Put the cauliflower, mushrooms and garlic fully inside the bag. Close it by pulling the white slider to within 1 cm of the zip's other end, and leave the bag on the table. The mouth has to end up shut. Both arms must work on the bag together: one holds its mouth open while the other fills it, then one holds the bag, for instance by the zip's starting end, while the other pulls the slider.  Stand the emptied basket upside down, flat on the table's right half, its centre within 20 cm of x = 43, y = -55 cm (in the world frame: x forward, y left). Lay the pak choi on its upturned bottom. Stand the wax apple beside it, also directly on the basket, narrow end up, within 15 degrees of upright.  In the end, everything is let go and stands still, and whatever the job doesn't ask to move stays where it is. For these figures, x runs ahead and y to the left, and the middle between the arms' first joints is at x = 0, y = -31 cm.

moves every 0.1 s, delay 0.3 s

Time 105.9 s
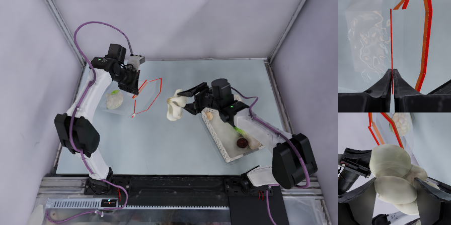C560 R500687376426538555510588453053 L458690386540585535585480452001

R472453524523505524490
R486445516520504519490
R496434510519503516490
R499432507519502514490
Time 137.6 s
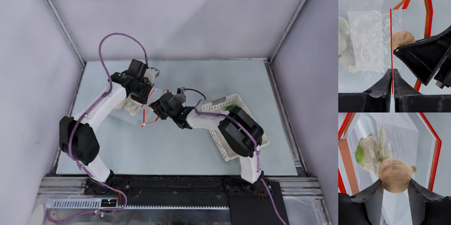C560 R474719382454556569551580469034 L467702381525587542587499451002

R503506497 L501501498
R503506497 L501501498
R502505498 L500501498
R502504498
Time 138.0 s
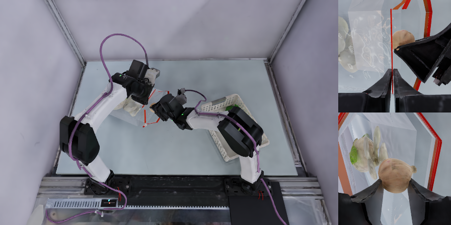C560 R474720382454556569552580470034 L467702381525587542587498451002

R501503499
R501502499
hold
hold
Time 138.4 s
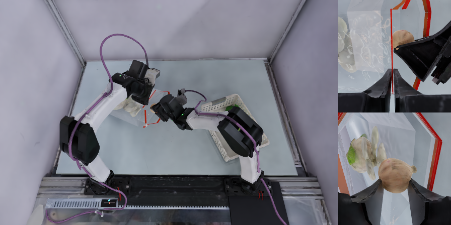C560 R475721382455557569553579469034 L468702380526587542587497451002

hold
R500500500500500500516
R500500500500500500516
R500500500500500500513
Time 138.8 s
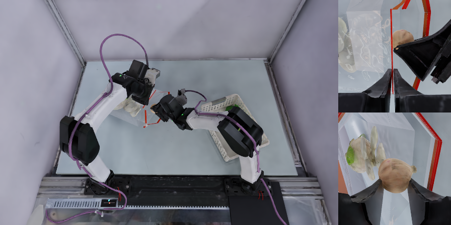C560 R475721382455558568553578469034 L468702380527587541587497451002

L498500501
L498500501
L497500501
L497500501
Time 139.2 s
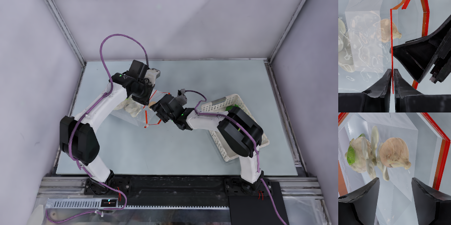C560 R475721382455558568554578469047 L468702380528587541587495451003

R500500500500500500517 L497500501
R500500500500500500517 L498500501
R500500500500500500512 L497500501
L497500501
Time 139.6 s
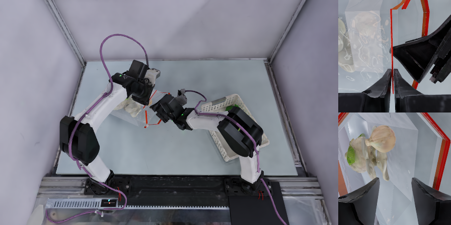C560 R475721382455558568554579469057 L468702380528587541587495450003

L498500501
L498500501
R507490490500500500491 L498500501
R513480480500500500491
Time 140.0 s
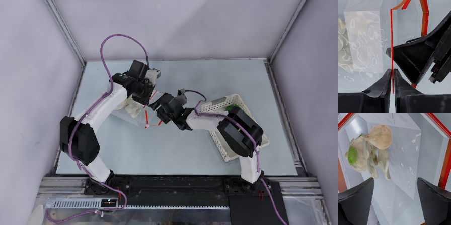C560 R475721382455558568554579469063 L469702379528587541587496450003

R519466471500500500485
R520448467501500502492
R513435469502501504488 L499498502
R506429472503502506493 L498496502
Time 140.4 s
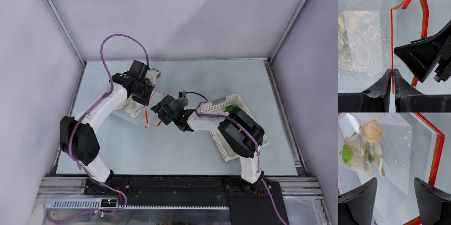C560 R479722375457562566557575467050 L468702380526587541587497451003

R491430475503502506495 L495492504
R479432476503503506500 L493487506
R467432481501502507500 L492481508
R461433482500501509500 L491477510
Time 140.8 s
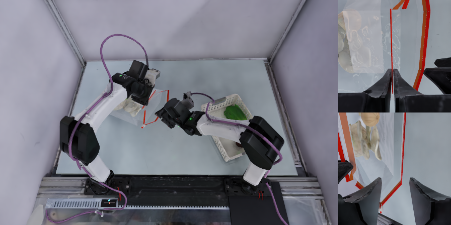C560 R483710365457563565560573468041 L467702380525588541587497451001

R462449485493496507500 L491477511501502498499
R464469486486492504500 L491479511500503499499
R475484490487493503500 L491481511500503499499
R485488490490495504500 L492483511499504499499
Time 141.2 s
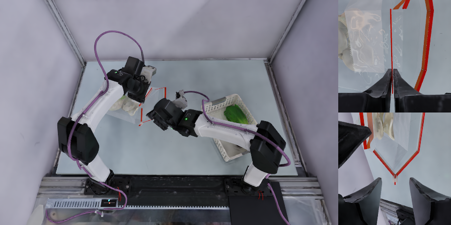C560 R472695358454562563560575471041 L463697381525587542588497453001

R493485493495498506500 L497491509499504499499
R492477498498500509500 L501497507499504499499
R490473501499501510500 L505501505499504499499
R489473502500501511500 L505502505499504499499
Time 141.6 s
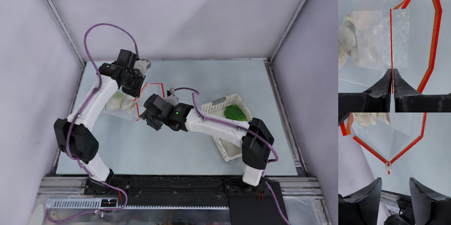C560 R468698354454572553566567466041 L458690384524587543589498454001

R490473503501501510500 L506502505499504499499
R492477503501500508500 L506501506499503498499
R494480503502500507500 L506501506500503498499
R496484503502500505500 L504499505
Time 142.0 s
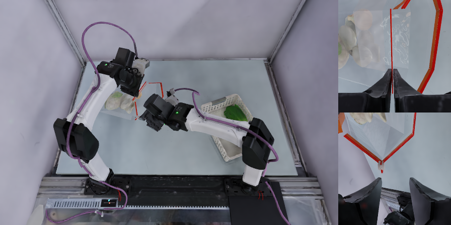C560 R467696354452571551564568465041 L458690383525588542588498453001

R498489502502500503500 L502498503
R500492502 L501497503
R501493502 L501498503
R501496502 L501498503
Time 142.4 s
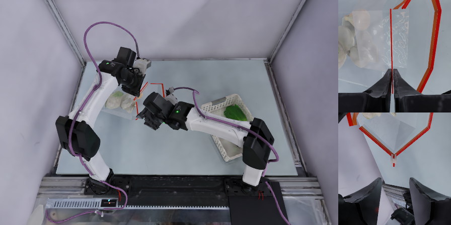C560 R465693354449569551561571465041 L459691384527588540587496451001

R501499501 L501498503
L501498503
R500502500 L501499502
R500502500
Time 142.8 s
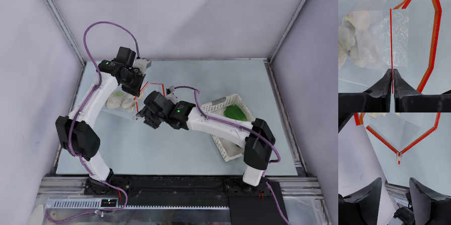C560 R465691355448568552560572465041 L459691384527588540587496450001

R500502500
R500502500
R500502500
R500502499
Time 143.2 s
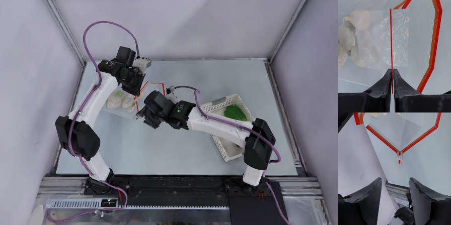C560 R465691355448568552560572466041 L459691384527587541587496450001

R501502499
R501503500
R501503500
R501503499
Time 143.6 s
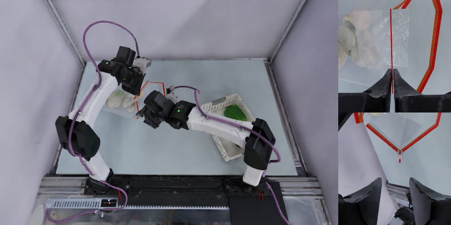C560 R465691355448568552560573466041 L459690385527587541587496450001

R501503499
R497510506
R494516511
R493518512
R491522514
R490524512
R489522511
R490519510
R490516509
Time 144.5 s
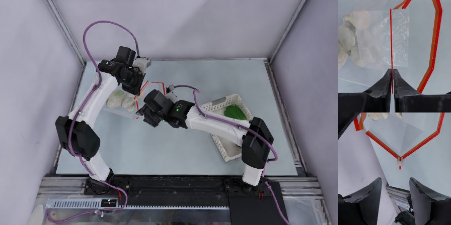C560 R464694358449567553560573466041 L459690385527587541587496450001

R490514508
R490513508
R490514508
R491514507
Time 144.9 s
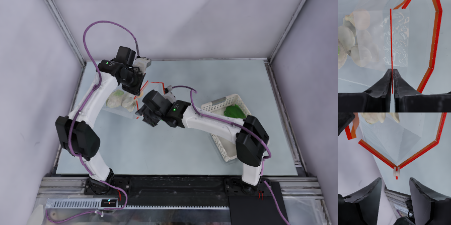C560 R462697360449568553560572465041 L459690385527587541587496450001

R493512505499499500479
R495510503499499500479
R495509503499499500486
R496509502
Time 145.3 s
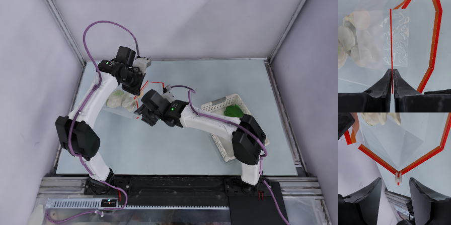C560 R461698361449567553560572466028 L459690385527587541587496450001

R496509502
R496508502
R498506502500500500480
R499502501500500500480
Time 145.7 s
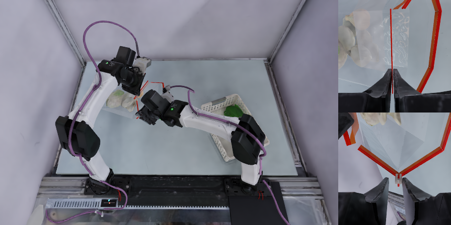C560 R460700362448568553560572465021 L459690385527587541587496450001

R500499501501500500488 L499501499
R500499501501501500492 L499502498
R500499501501501500492 L499501498
R500499501501501500492 L499501498
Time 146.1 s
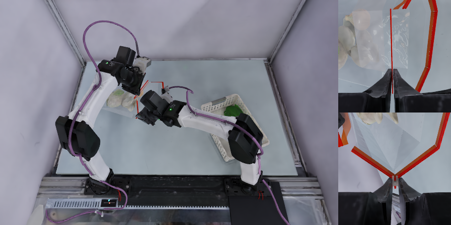C560 R460701362448568552560572466009 L459690385527587542587496450001

L499501497
L499501498
L499502497
L500501498
L499501498
L499501498
R501499502 L500501498
R501499502 L500501498
R501499502 L500501498
L499501498
L499501498
R501499502 L500501498
R501499502 L500501498
L500501498
L500501498
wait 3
L505504500499500499499
L510508501497500497499
L515511502496499495499
L519515502495499493499
L523517502494499492499
L524518502494499491499
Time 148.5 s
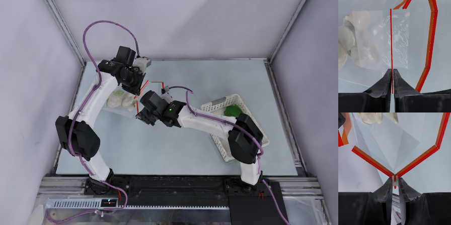C560 R460701361448568552560572466009 L460691385528587541587496451001

R500499502 L527518503494499491499
R500499502 L528517503494499490499
L524513503495499491499
L519508502497499492499
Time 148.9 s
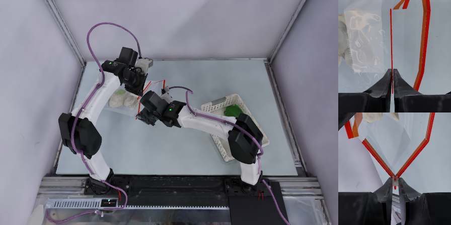C560 R460701362449568552561572466009 L464695386532587538587489451001

R502499506 L515504502498499493499
R505499511 L513503502499499494499
R508499516 L512502502499499495499
R510499519 L512502502499499495499
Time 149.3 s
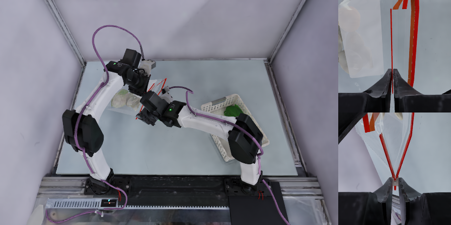C560 R460701362449568553561572466009 L466697386534587535586486452001

R508499517499498502492 L510502501499499496499
R507498516498499503492 L507502499498500497499
R505498515498499503492 L504500497
R503498510498499503492 L502499496
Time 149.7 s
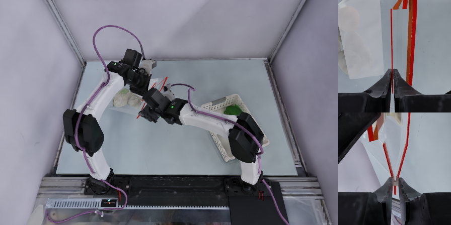C560 R463701366451568554562571467009 L468698388536586536586484452002

R502498509498499503492 L501499497
R501499509498499503492 L501498497
R502499510498499503492 L500498497
R502499511498499502492 L500498498
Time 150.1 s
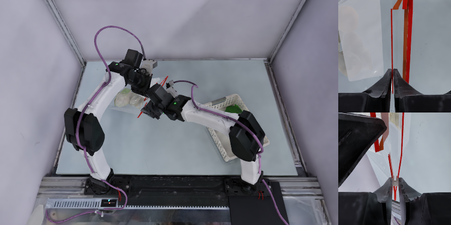C560 R465701370450568554561571466009 L469698388538585536586482452002

R502499509498498502492 L500498498
R500500506498498502492 L500498499
R498500503498498502492 L499498499
R497500501498498502492 L499498500
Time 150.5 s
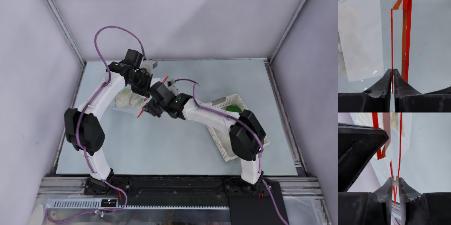C560 R467701372450568554561572466009 L470698387538586535586481452002

R496500500498498502492 L499498500
R495500499498497502492 L499498501
R495500498498497502492 L499498501
R495500498498498502492 L499497502
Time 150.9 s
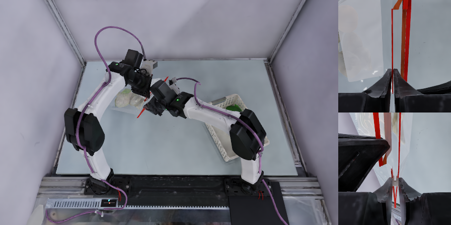C560 R467701374450568554560572465009 L470698387538586534586481452002

R495501497498498501492 L500497503
R495502496 L500497504
R496502496 L500497504
R497502496 L501496504
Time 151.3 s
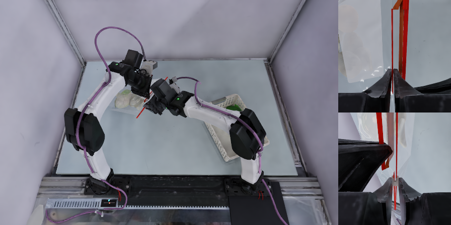C560 R467700374449567554560572465009 L469699386538586533586481453002

R498502496 L501497503
R498502496 L502497503
R499502496 L502497503
R499502497 L502497503
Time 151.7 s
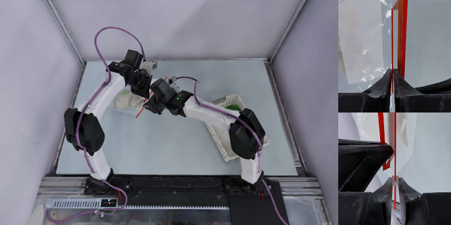C560 R467700374449567553560572465009 L469699386537587533586481453002

R499502497 L502497503
R499502497 L502497503
R500502497 L502497503
R500502498 L502497503
R501502499 L502497503
R501502499 L502497503
R501502499 L502497503
R501502499 L502497503
R501502499 L502497503
R501502499 L502497503
R500502498 L502495503502500499514
R500502498 L501494502501500499512
R501502498 L499487502502500499513
R502501499 L491486501502499503500
R502499499 L478486493505499508506
